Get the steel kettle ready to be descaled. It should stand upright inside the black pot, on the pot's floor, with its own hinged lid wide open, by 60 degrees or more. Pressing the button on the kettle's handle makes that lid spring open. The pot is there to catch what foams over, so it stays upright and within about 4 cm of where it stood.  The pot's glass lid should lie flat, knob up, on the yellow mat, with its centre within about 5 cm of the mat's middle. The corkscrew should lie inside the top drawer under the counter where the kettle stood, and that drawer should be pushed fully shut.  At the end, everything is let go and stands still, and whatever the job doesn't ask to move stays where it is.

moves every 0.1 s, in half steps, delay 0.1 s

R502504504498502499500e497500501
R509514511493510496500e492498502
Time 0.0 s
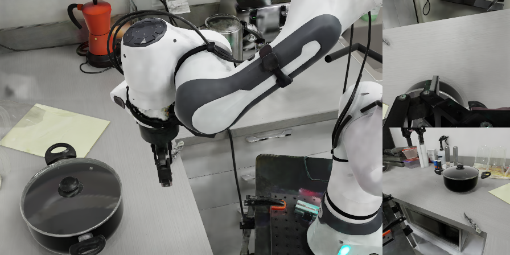C542 R482675411505599511511511401087e590565404

R522528524485524490500e483498503
R536546540474540485500e471496507
R548560554464554481500e461496512
R560570561455568477500e452496519
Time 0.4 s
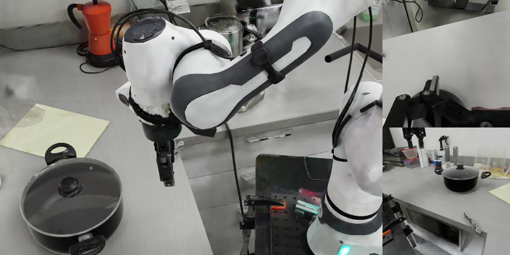C542 R486681415511599501496501400087e587564405

R566574563446578476500e445498526
R569574562441588478500e440498532
R569570562434598480500e437502540
R563566564432608484500e439504549
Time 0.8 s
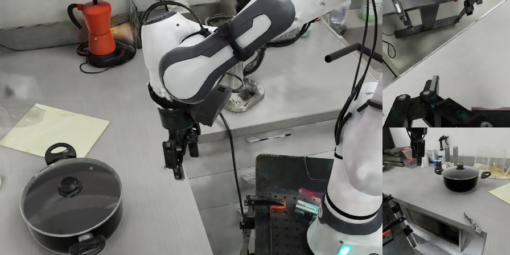C542 R497692425514593467452478415087e580564409

R556558568430616490500e443508558
R549552578432624494500e447510566
R545546592435628500500e455514571
R544540608439632505500e465516575
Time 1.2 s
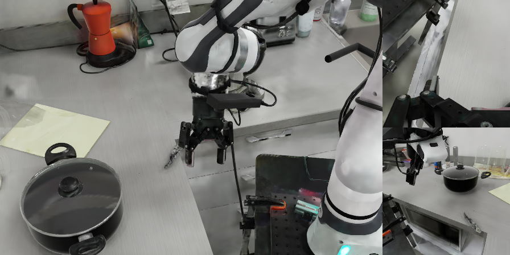C542 R505701437486576437413460471087e573565417

R550538624446634510500e473520578
R559538640452634511500e481522579
R576538651461632512500e491524578
R592538654468628512500e500524577
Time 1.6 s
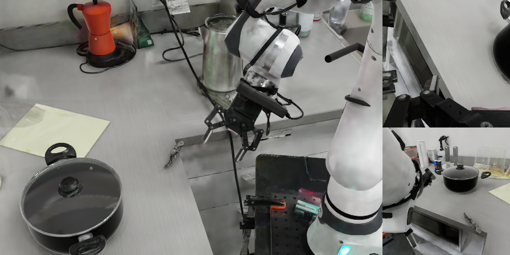C542 R516709460435558451425458551087e570568429

R609536651475622512500e508524572
R622534643481614511500e514524567
R628532625486604510500e516522559
R626528607490590508500e519520551
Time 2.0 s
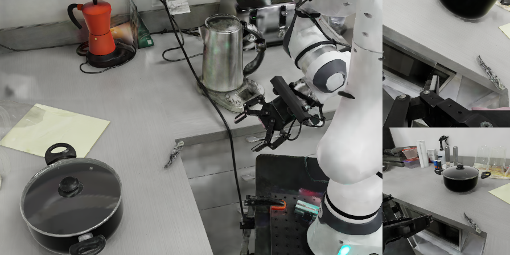C542 R535715481415553492469463587087e571571438

R615524583494576506500e517518543
R593518562497558505500e514514533
R563510542499540504500e509510523
R532504524499522504500e506506513
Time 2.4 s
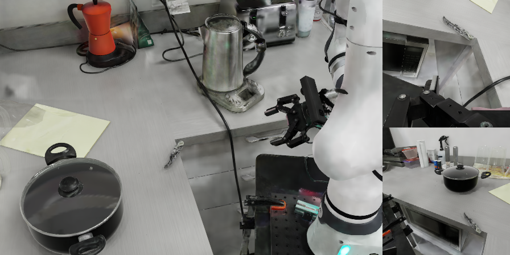C542 R548718490416552514494465593087e573573443

R513498513502512504500
R502496508502506504500
R500494507502504504500
R500494507
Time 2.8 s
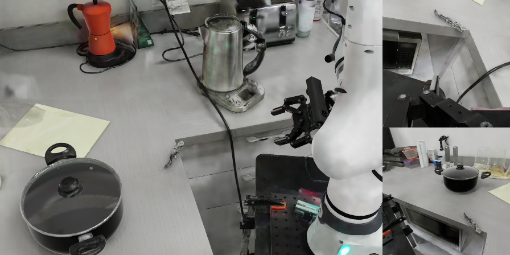C542 R550718491416552517497465594087e574574444

R501494506
R501496506
R502498504
hold
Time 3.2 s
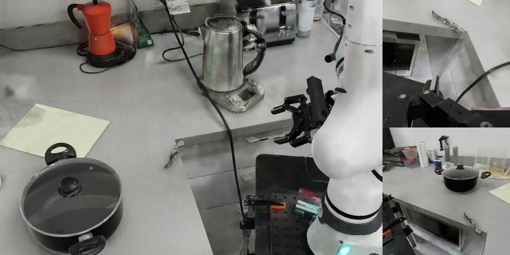C542 R550718491416551519499464593087e574574444

hold
hold
hold
hold
R496506528513508506460
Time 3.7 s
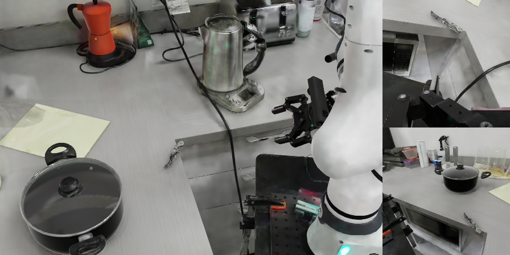C542 R550717492416550520500464593086e574575446

R495514559527514510460
R497526592539522516460
R502540614547524519460
R519570613528522519461
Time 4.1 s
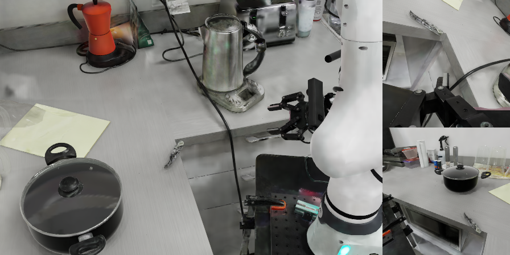C542 R548717502415538537514448584055e573580453

R533596603507518522471
R547616574476510522481
R555622551452504521491
R561622535435500522500
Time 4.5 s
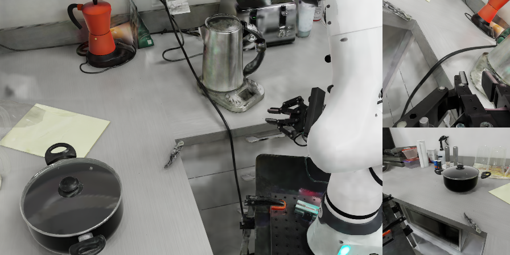C542 R554729514416530546528452583025e572596469

R559616527429496525500
R558614521427490526500
R560616518426490528500
R557626516450482529500
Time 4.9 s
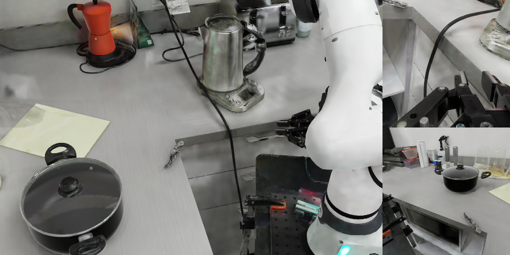C542 R563744518413532536533484593025e577613480

R554640509473476530500
R543646500505470532500
R535644497527468535500
R528632497546468533500
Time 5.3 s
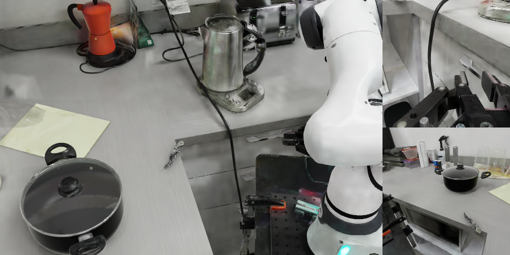C542 R570761521406520529528491596025e588637485

R524620499557466530500
R521592504564470519500
R519568508568476509500
R515536510570484499500e552580465
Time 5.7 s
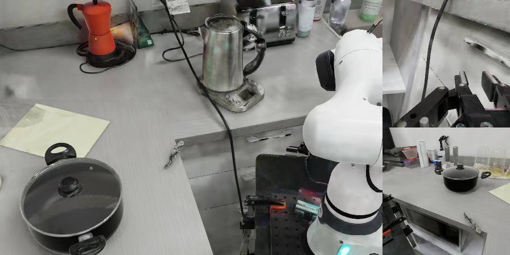C542 R574775522403502525523464590025e600662483

R513510513569490490500e542534477
R513490516569496486500
R517484518568500480500
R513484516568504478500
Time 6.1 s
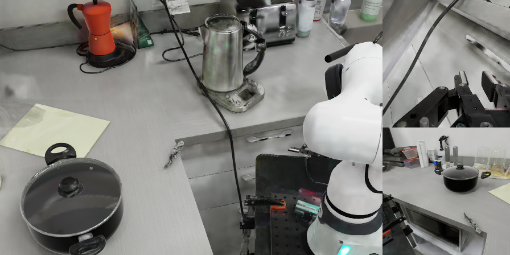C542 R577775525404496527522429567025e606668480

R511482517568506478500
R510478518568508478500e521466502
R511476519565512478500e523464501
R511474519565514478500
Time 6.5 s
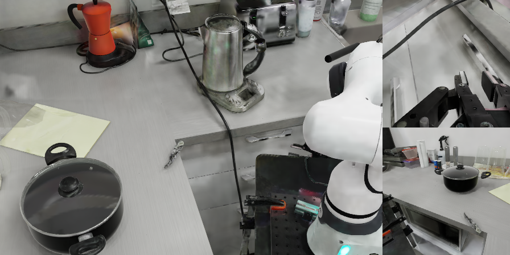C542 R578773527405494530518410539025e608667479

R513474516565514478500
R512474515565514478500
R509474515565514478500
R506476516555512481500
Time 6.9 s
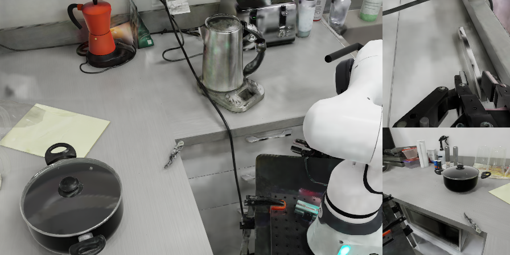C542 R580770530407490535512401504025e611666479

R504476512546510485500
R502480508528506490500e513478499
R501484503514502493500e512478501
R500488500504500493500
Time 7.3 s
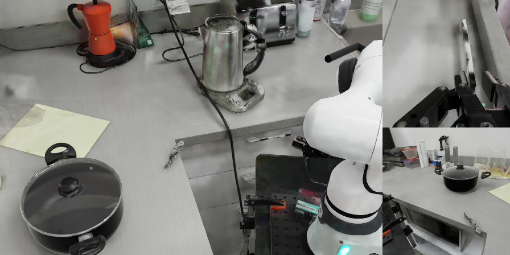C542 R581768532409487539507402483025e612666478

R499494494499496494500
R497496493497494493500
R494496494497494493500
R494496494497494493500
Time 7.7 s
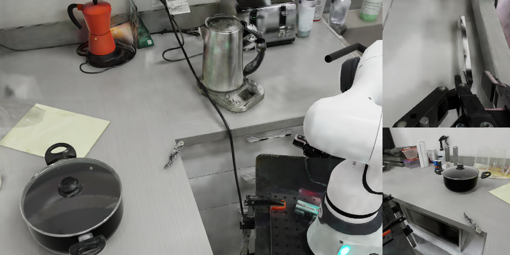C542 R581767532409487539506402482025e613665478

R496496495498496496500
R498498496
R498502496
R498504496
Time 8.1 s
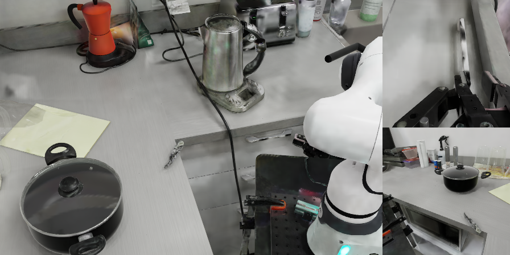C542 R581766532408489537504402483025e613663478

R498504499
R498504499
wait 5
R489502509498502499500
R478500519497506501500
R468498527496510499500
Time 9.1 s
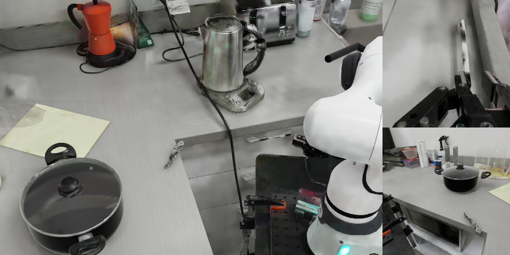C542 R579767532408489538504401483025e613662479

R464496533494512501500
R463492538493514500500
R466490537493514500500
R477490528493512500500
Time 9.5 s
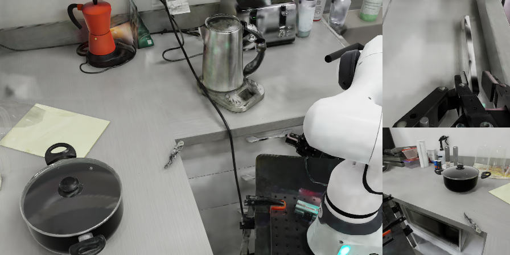C542 R574767536410489542504401484025e611662479

R490490519493510500500
R499492512494508498500
R505492511496506499500
R506492509496506499500
